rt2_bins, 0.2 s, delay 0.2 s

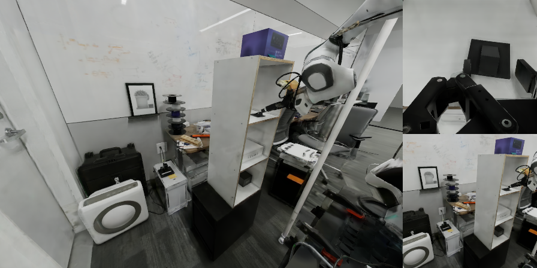R 614 -190 46, 86 5 -51, 5 -100 -1, 58. Camera 169 519 216, 78 -48 -40, -52 -85 2

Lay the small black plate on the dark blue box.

0 133 128 125 128 128 128 87
